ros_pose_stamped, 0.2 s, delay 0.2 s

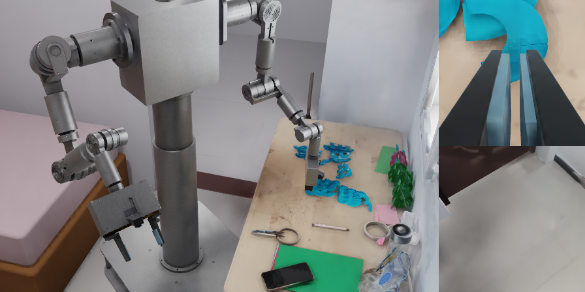R 528 -395 442, 73 1 -68, 2 -100 1, 82. L 261 476 38, 0 0 -100, 72 -69 -1, 3. Base. Camera 1310 -736 1307, -67 48 -56, 59 81 0
right_pose: {position: {x: 0.5281, y: -0.3952, z: 0.4418}, orientation: {x: 0.917, y: 0.014, z: 0.399, w: 0.000}}
right_gripper: {position: 0.0820}
left_pose: {position: {x: 0.2612, y: 0.4762, z: 0.0375}, orientation: {x: -0.920, y: -0.393, z: 0.001, w: 0.002}}
left_gripper: {position: 0.0033}
base: {forward: 0.0000, left: 0.0000, turn_left: 0.000}

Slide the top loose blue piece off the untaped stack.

right_pose: {position: {x: 0.5281, y: -0.3952, z: 0.4419}, orientation: {x: 0.916, y: 0.014, z: 0.400, w: 0.000}}
left_pose: {position: {x: 0.2621, y: 0.4773, z: 0.0319}, orientation: {x: -0.920, y: -0.393, z: 0.001, w: 0.002}}
left_gripper: {position: 0.0014}
